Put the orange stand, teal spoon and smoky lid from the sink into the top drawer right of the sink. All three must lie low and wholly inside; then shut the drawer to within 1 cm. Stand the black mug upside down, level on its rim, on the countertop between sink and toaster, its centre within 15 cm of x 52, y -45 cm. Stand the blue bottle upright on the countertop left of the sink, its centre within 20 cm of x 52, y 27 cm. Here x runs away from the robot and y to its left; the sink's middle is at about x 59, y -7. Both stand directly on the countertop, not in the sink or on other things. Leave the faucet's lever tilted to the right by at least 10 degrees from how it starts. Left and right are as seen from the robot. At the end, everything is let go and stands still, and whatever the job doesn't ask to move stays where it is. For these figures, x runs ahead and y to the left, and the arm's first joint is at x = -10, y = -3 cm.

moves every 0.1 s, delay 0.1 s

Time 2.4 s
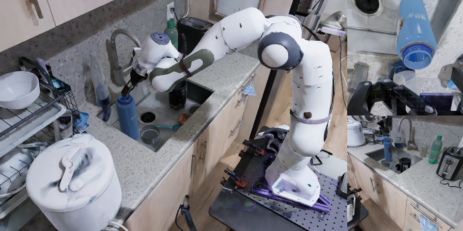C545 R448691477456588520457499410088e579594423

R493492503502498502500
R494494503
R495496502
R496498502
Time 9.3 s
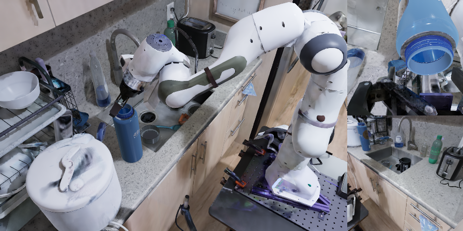C545 R447665423452586515470500404088e594584406

hold
hold
hold
hold
R506488498
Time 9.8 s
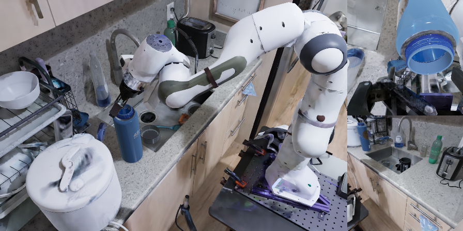C545 R447665422452586515471500404088e594584406

R512476496
R526464510
R540456525
R551466551
R557480569
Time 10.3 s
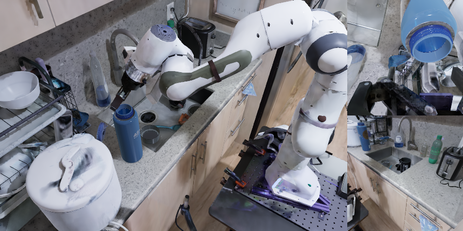C545 R449659424450586513471498404088e598583405

R558495580501500497500
R556505582501499497500
R552509579500498497460
R548509577500497498460
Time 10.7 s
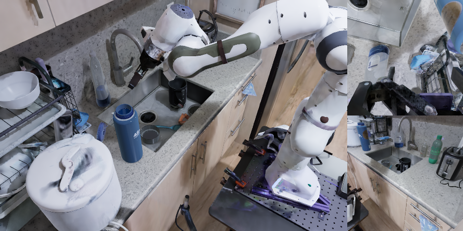C545 R464654452451586515470500405087e607582405

R544509575499497499460
R542509575499496499460
R540510575499496499460
R538512576499495499460
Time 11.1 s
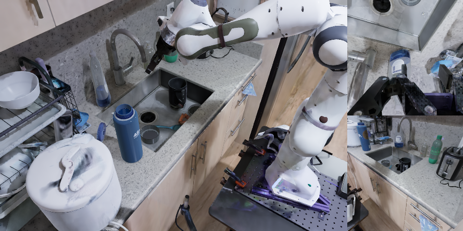C545 R477657478451586515472501404050e608582408

R534513577499495499460
R530513578499494499465
R517515581499494500475
R506518583499494502485
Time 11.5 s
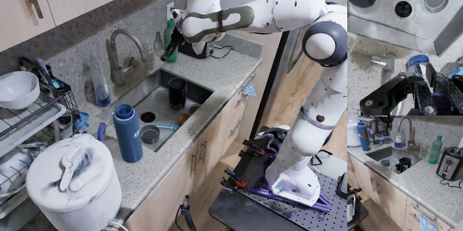C545 R489661502450586514474501403010e606583414

R481524580499495505495
R461530576500495507500
R438535566501496509500
R423537559502496511500
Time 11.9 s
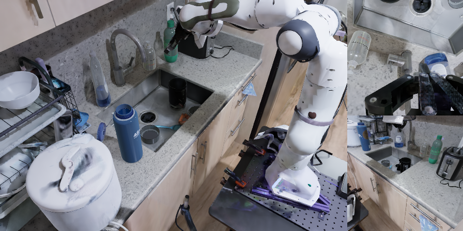C545 R489668525445582514476500403000e595588426

R415536553503497512500
R413534552504498514500
R426526545503499512500
R439518538503499510500
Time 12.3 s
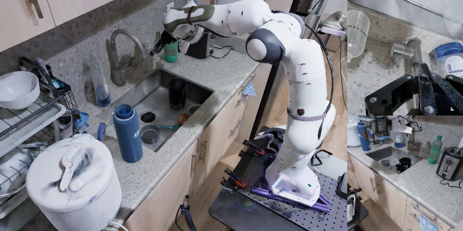C545 R469680539436576513478499402000e580601439

R459506527503499507500
R473496517502499505500
R483491509502499504500
R488489504501499503500
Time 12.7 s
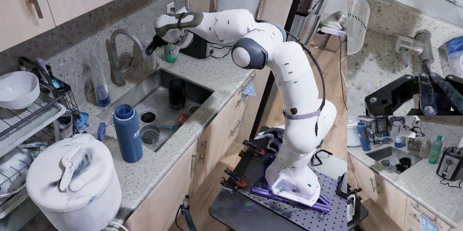C545 R458686546433572515478499402000e573612447

R491490501501499502500
R492492500
R493495499
R495499499
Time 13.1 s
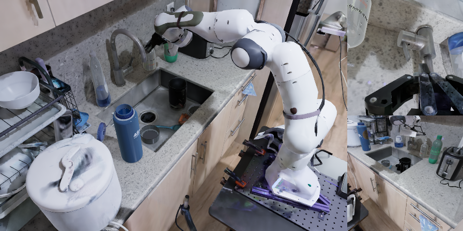C545 R457683547431571515478500402000e572613448

R497501499
R499502498
R500501498
R500500498
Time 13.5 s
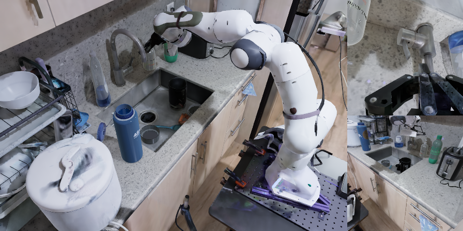C545 R456684547431571515478500402000e572614448

hold
hold
hold
R502500500
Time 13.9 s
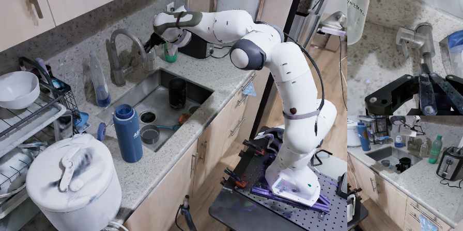C545 R455684547431571515479500402000e572614448

hold
hold
hold
hold
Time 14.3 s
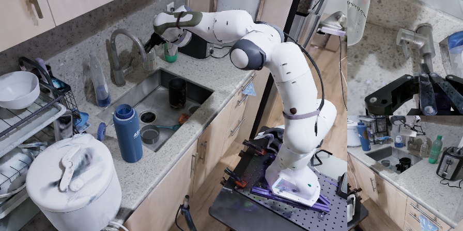C545 R456684547431571515479500402000e571614448

hold
R492507501500500502500
R485514503
R472526507501500504500
R461536511502500506500
R460537514503500506500
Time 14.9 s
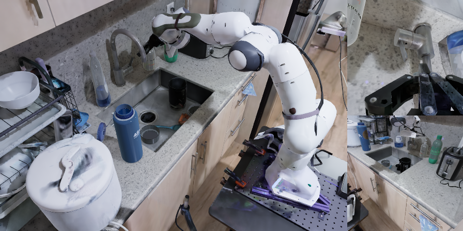C545 R452687546430570513480499402000e570617449

R463533518503501506500
R471524520503502505500
R477516520503502504500
R487507522503503504500
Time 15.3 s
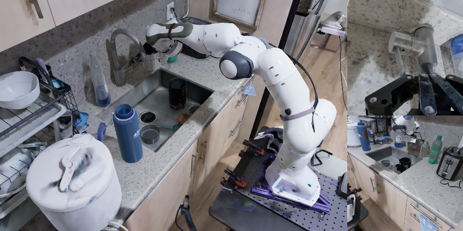C545 R443697547428568512482498402000e565628453

R495501523502503503500
R502499525502503503500
R507498526501503502500
R509499524
